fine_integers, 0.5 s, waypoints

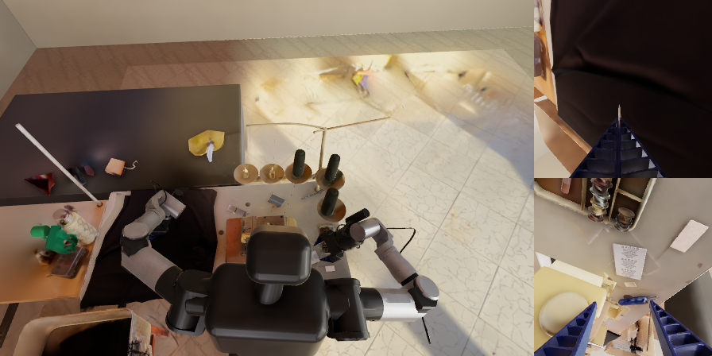R 279 -214 96, 2 46 -89, -88 -41 -23, 63. L 317 570 70, -20 54 -82, 29 -76 -58, 2. Camera -164 -14 1313, 56 3 -83, 4 -100 -1
27928,-21414,9575,-23185,13961,3134,6306,31740,56983,6992,-24915,-4599,1408,175

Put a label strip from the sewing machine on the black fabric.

28933,-21035,2963,-25326,16983,1809,6364,31711,56999,6987,-24911,-4595,1413,0
